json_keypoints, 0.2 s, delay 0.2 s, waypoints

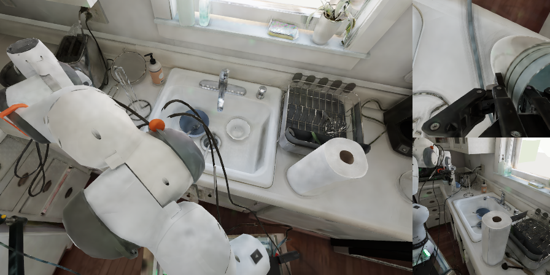R 511 480 158, -2 8 -100, -10 99 8, 10. Camera 103 36 809, 45 -3 -89, -4 -100 1
{"arm": {"points": [514.4, 470.7, 278.0, 512.9, 465.6, 157.2, 510.0, 495.4, 159.7]}}

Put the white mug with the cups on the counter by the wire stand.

{"arm": {"points": [512.4, 472.6, 270.7, 511.5, 473.9, 150.3, 509.6, 493.7, 152.1]}}
